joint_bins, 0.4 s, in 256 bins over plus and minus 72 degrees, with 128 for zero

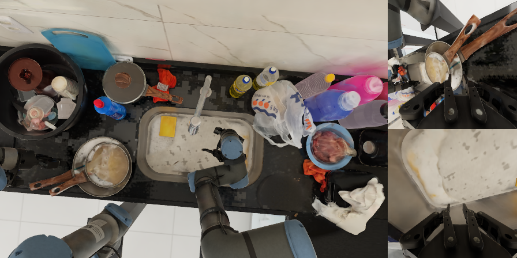R joints -72 -117 -132 -11 82 215, 509 -258 129, 21 -7 -97, 31 95 0, 35. L joints -31 -96 -118 -88 79 -108, 325 428 284, -10 -54 -84, 16 82 -55, 31. Camera 456 -100 1331, 5 0 -100, 8 -100 0

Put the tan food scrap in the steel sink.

129 148 128 108 128 129 104 129 132 132 120 128 128 90
